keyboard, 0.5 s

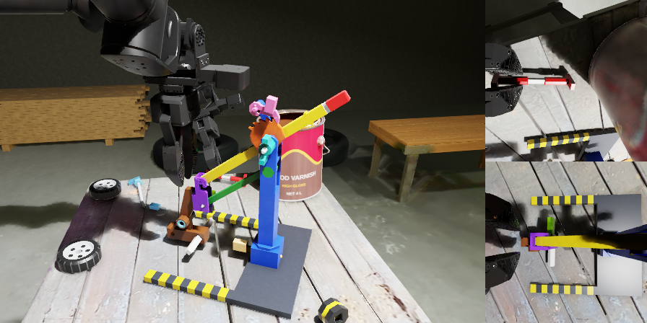R -110 307 604, 2 100 2, -30 2 -95, 29. L -70 448 899, 26 73 -63, -24 -58 -78, 12. Camera 467, 0 41 91, 100 0 0

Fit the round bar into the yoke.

L> r51 s1 x12
